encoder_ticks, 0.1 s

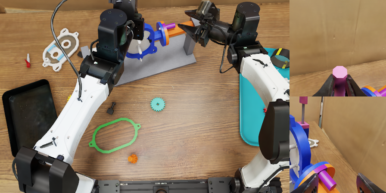R joints 4 107 76 14 -53 -26, 497 -76 275, 51 84 -17, 85 -47 22, 44. L joints -21 92 79 -2 -9 -4, 488 80 348, 94 -22 -26, -23 -97 1, 13. Camera 30 42 908, 33 2 -94, -2 -100 -2
2089,3262,2910,2206,1440,1752,44,1806,3098,2944,2023,1951,2006,13

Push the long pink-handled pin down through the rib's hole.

2089,3262,2910,2206,1440,1752,44,1802,3099,2881,2063,1950,2010,1
